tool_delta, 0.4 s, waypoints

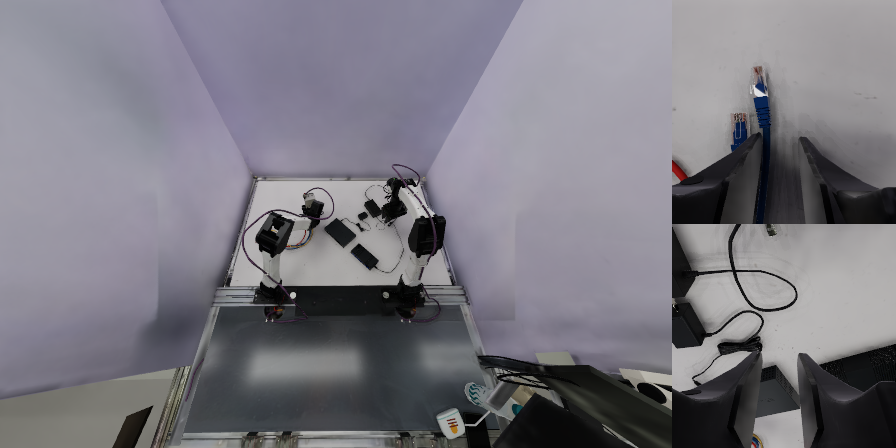R 256 830 529, 11 99 3, 33 0 -94, 24. L -162 934 630, -28 55 79, 95 5 30, 28. Camera 954, -1 86 52, 100 1 0

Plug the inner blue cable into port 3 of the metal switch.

R500500500500500501501 L531491505509508488499
